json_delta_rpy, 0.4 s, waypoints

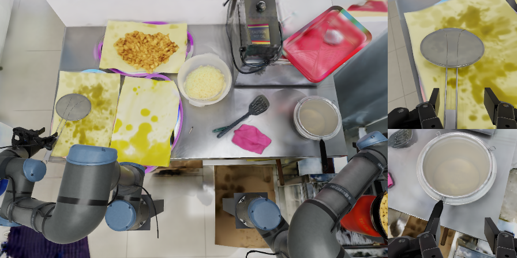R 264 -675 270, 45 18 -87, 32 -95 -3, 54. L 355 634 163, 66 -14 -74, -35 -93 -13, 54. Camera 73 -6 1217, 26 0 -96, -2 -100 0

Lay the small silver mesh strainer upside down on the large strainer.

{"right": {"position": {"x": -2.9, "y": -11.9, "z": 16.9}, "rotation": {"roll": 0.6, "pitch": -7.4, "yaw": 3.5}}, "left": {"position": {"x": -2.0, "y": 31.0, "z": -27.6}, "rotation": {"roll": 0.3, "pitch": -0.8, "yaw": -0.8}}}
